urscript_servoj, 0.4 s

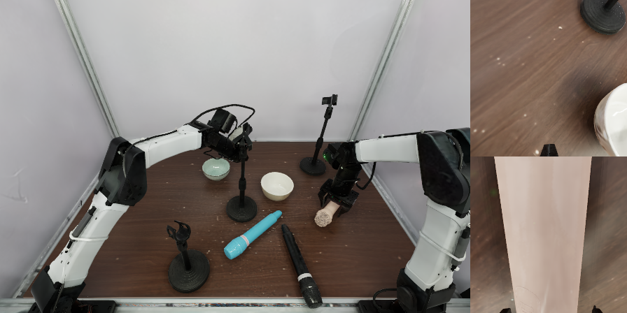R joints 12 107 68 -54 -3 56, 308 -325 29, -4 4 -100, -69 -72 0, 56. L joints -38 143 130 -35 16 -4, 476 -34 115, 34 -62 -71, -70 -67 25, 0. Camera -172 6 645, 78 0 -63, 0 -100 0
servoj([0.2180, 1.8602, 1.1907, -0.9381, -0.0610, 0.9785]) # right
rq_move(100) # right
servoj([-0.6697, 2.4879, 2.2730, -0.6051, 0.2805, -0.0719]) # left
rq_move(255) # left

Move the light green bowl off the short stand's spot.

servoj([0.2175, 1.8845, 1.2024, -0.9370, -0.0607, 0.9884]) # right
rq_move(255) # right
servoj([-0.5963, 2.3735, 2.1680, -0.7359, 0.2074, -0.1548]) # left
rq_move(216) # left
